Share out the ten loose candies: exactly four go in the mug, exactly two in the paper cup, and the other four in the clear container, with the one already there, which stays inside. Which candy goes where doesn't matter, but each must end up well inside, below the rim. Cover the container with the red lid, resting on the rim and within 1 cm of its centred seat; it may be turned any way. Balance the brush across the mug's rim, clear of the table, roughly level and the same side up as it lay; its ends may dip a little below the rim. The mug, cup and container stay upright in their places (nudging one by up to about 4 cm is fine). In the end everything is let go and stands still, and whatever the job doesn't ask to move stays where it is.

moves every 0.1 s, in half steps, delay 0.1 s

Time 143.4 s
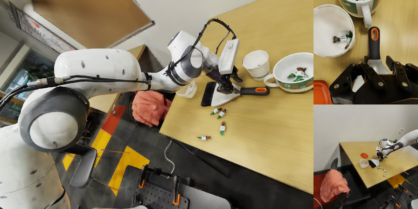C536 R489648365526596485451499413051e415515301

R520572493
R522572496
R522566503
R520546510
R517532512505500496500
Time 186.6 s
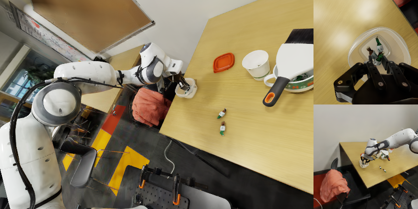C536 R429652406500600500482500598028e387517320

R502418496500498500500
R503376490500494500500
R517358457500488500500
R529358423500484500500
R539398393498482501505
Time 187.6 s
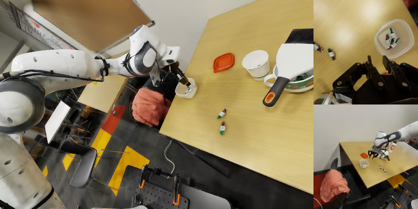C536 R440629391498600498473501596034e390499307

R531506409505482496500
R525502424505486496500
R528506421505486496500
R528510421505484496500
R532514413506482498500
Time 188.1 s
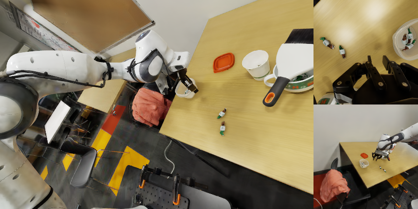C536 R446633379498600498466502594034e393496303

R524510429506486498500
R524514429506486498506
R523518430506484498506
R526524425506484498505
R519518438506486498500
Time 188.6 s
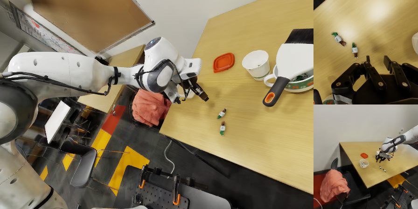C536 R453639366498600497459502591040e397496300

R518524444508488497500
R515526454508488497500
R513530458506488498500
R514530462506488498500
R514526469505490496500
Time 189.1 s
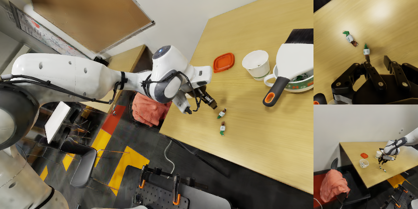C536 R457644357498600498455501589040e401496298

R510520477505492496500
R507518482505492496500
R503516488505492496500
R503518488506494495500
R504518489506494495500
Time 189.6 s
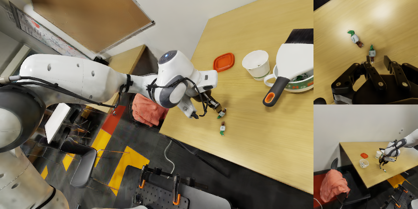C536 R459648352498600498452501588040e403498298

R505518486505494496500
R504514489505494496500
R504508492505494496500
R504504495505494496500
R504500495505496496500
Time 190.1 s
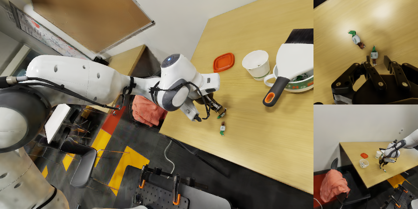C536 R459651351498600498451501587040e405500299

R505500496505496496500
R505498496505496496500
R501500494505498496500
R498500494
R495498496
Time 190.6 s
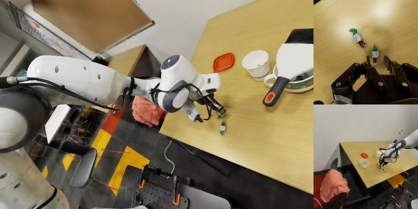C536 R460652351500600499449501586040e405500298

R496496498
R497494502
R498492501
R498492501
R498492501
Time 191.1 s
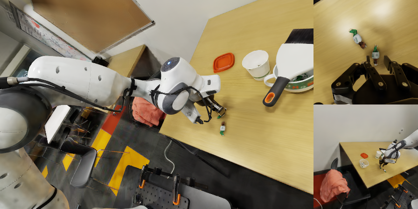C536 R460652350500600500449500586040e405500298

R497494500
R497496500
R496498498
hold
hold
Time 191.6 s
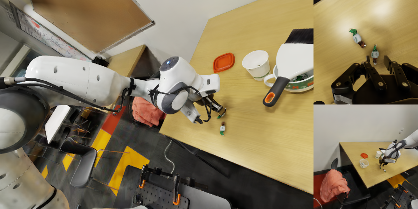C536 R460651351500600501449500586040e405499298

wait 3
R498514501498496501500
R500526503498494501500
R501542502
R504556502
R507558502
R513554508
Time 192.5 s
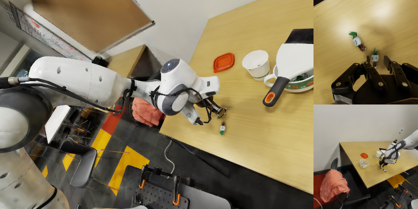C536 R458653350499600499448500585040e405500299

R516540511
R518530514
R518522514
R518520514
R517520512
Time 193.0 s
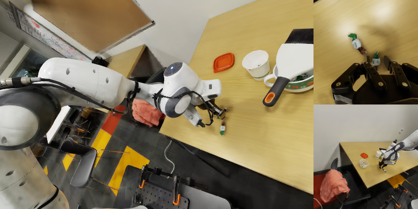C536 R458657349499600499447501585040e406503300

R516520511
R514520509503500498460
R510516507502500499460
R505510504503500500463
R502502503501500502472
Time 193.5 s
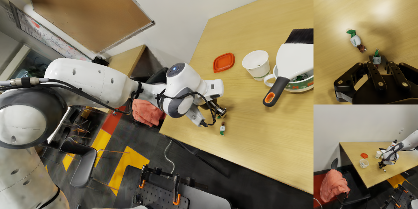C536 R459660351500600500447500585024e407505301

R501496502500500500481
R499498498500500500481
R496498498500500500481
R496498498
R496498498
R496498498
R498498497
R496478498
R496458498500498500490
R482422519500492500490
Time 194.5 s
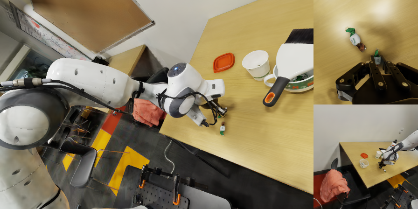C536 R460660351500600501447499585019e407505301

R466388538498488501490
R440376563497486502490
R420376580494484502490
R418400577493486500490
R426428568493488500490
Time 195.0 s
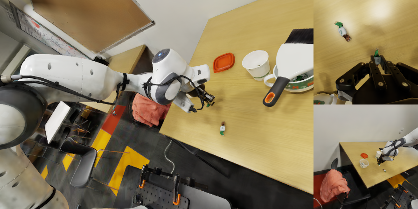C536 R453644364499600503440497580019e401498300

R442448559492492499490
R465468537492496499490
R469474539492496499490
R467476545492496499490
R460474560492494499490
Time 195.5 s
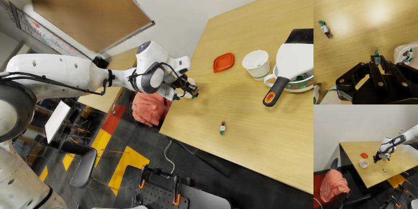C536 R443637376499600504435497576019e394495301

R467480550493496498490
R467488555492496496490
R465498559492496496490
R461502567490494497490
R469504556490496497490
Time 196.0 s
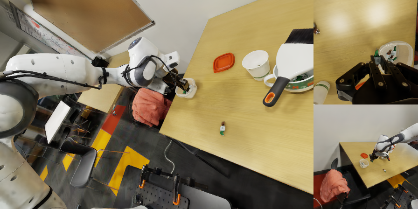C536 R433633388498600504431496572019e391496304

R471516557492496496490
R473526560492496496490
R470532563492496496490
R481528547492498496490
R491538532492498496490
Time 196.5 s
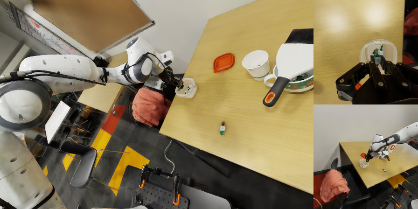C536 R426635399497600504427496569019e389501309

R503544518491500494490
R509548508491500494490
R510544507494500495490
R508536507494502495490
R509528508495502494490
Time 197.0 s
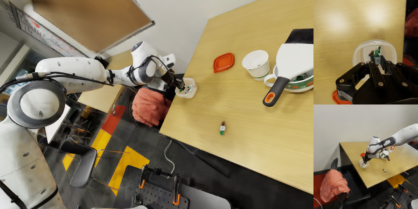C536 R423643403497600502426497567019e389507314

R509524508495502494490
R509522508498502494490
R510522507498502494490
R509522506498502494490
R509520506498502494490
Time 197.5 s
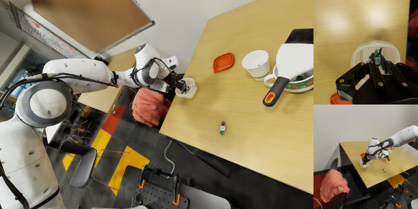C536 R423647403497600501426497567019e390511315

R510514507498502494490
R510508507498502494490
R510504507498502494490
R509502506498502494490
R509502506498502494490
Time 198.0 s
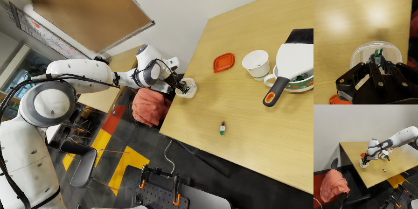C536 R423649403497600501426497567019e390512316

R508502504498502494490
R504504502
hold
hold
hold
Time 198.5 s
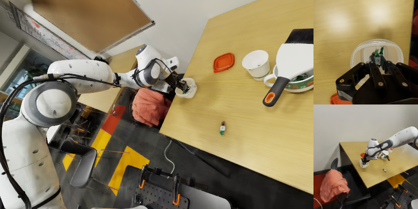C536 R424650404499600500426499568019e390513316

hold
R503498498
R503498498
R503498498
hold
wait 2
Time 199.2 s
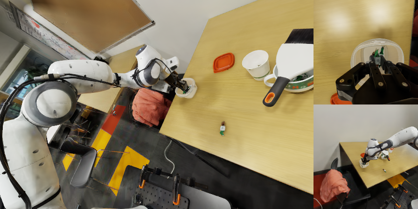C536 R424650404500600500426500568019e390513317

hold
R499498498498500501514
R499498498498500501509
R499498498498500501509
hold
hold
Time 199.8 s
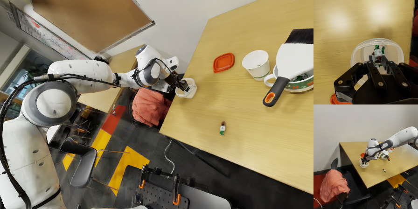C536 R424650404500600500426500568028e390513317

hold
hold
hold
hold
hold
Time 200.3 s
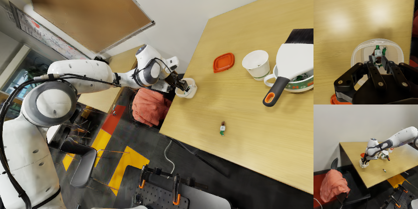C536 R424650404500600500426500568028e390513317

hold
R500482500
R500464500
R502438493
R504414482500496500500
R515416454
R522428426501492502500
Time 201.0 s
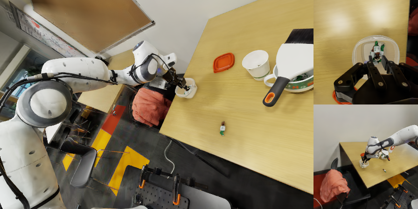C536 R425643405500600500426500568028e389510315

R528444404501488502500
R531462391501488502505
R531472389501488502505
R529478393503486500500
R517482420504488499500
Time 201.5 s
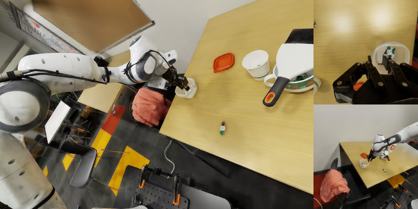C536 R432635390499600498424501565033e391499307

R517486422506488498500
R520488420506488498500
R527490410506486498500
R521490429506488498500
R523492425506488498500
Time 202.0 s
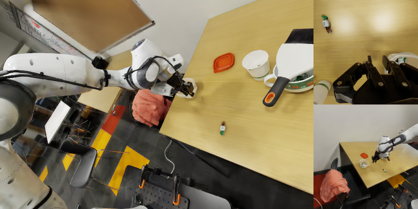C536 R438635376498600497421501561033e393494301

R524494422508488497500
R529496413508488497500
R521494429506490498500
R523496428506490498505
R525500426508488497505
